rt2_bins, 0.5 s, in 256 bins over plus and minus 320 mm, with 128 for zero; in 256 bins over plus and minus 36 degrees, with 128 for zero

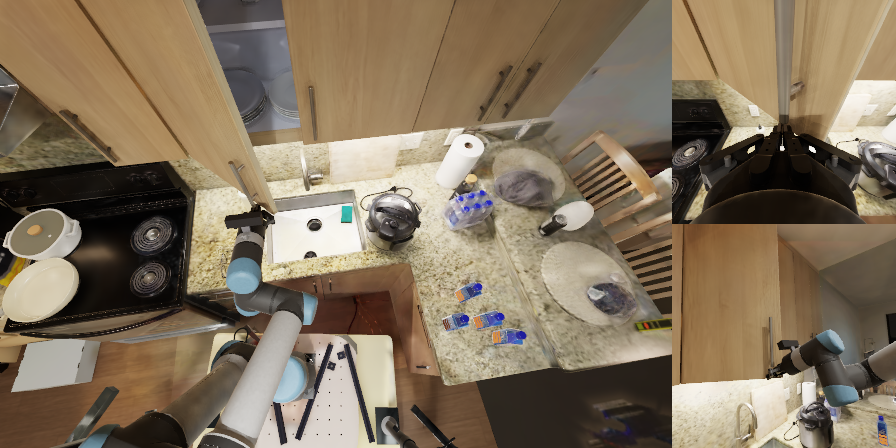R 468 107 600, 90 12 -42, 14 -99 0, 1. Camera 36 -145 1347, 45 0 -89, 0 -100 0

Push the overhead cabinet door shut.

0 139 124 128 128 128 128 255
